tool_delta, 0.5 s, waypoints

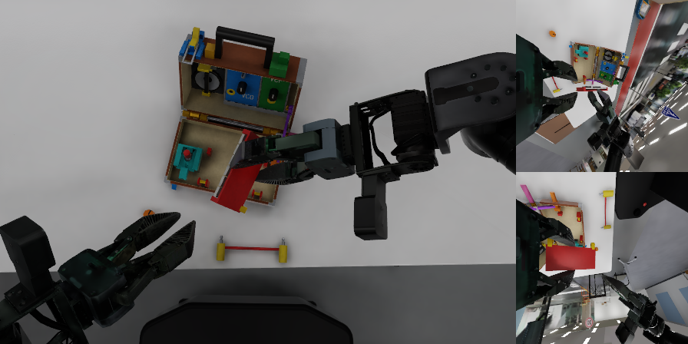R -11 659 118, -84 53 -10, -54 -83 17, 59. L -93 622 36, 64 52 57, 76 -52 -38, 30. Camera 843, 2 98 17, 100 -2 0

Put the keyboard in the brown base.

R500509506498501495458 L500500500500500500499
